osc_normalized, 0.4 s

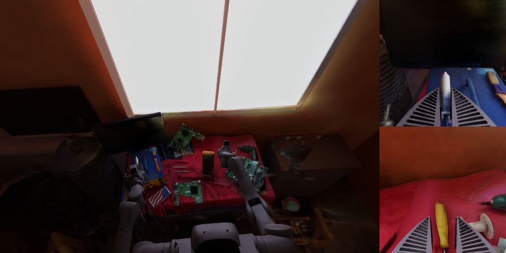R 698 -210 79, 65 -16 -74, -23 -97 0, 41. L 559 408 184, 84 22 -51, 25 -97 0, 17. Camera -58 60 1324, 63 -1 -78, -6 -100 -3

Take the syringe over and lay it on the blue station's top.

[0.015, -0.009, -0.052, -0.001, -0.001, 0.000, 0.32, -0.001, -0.002, -0.023, 0.000, 0.000, 0.000, 1.00]
